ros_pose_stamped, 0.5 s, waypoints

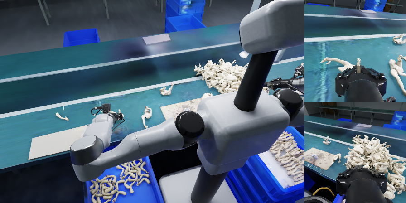R 315 -426 220, 76 33 -57, 42 -91 3, 0. L 478 415 43, 70 -33 -63, -31 -94 15, 10. Camera -370 440 981, 68 -19 -71, -28 -96 0
right_pose: {position: {x: 0.3148, y: -0.4259, z: 0.2202}, orientation: {x: -0.862, y: -0.198, z: -0.458, w: 0.086}}
right_gripper: {position: 0.0000}
left_pose: {position: {x: 0.4783, y: 0.4155, z: 0.0428}, orientation: {x: 0.896, y: -0.111, z: 0.408, w: 0.135}}
left_gripper: {position: 0.0097}

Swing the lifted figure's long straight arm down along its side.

right_pose: {position: {x: 0.3461, y: -0.3667, z: 0.2167}, orientation: {x: -0.825, y: -0.264, z: -0.487, w: 0.113}}
left_pose: {position: {x: 0.4781, y: 0.4154, z: 0.0426}, orientation: {x: 0.896, y: -0.111, z: 0.408, w: 0.134}}
left_gripper: {position: 0.0000}
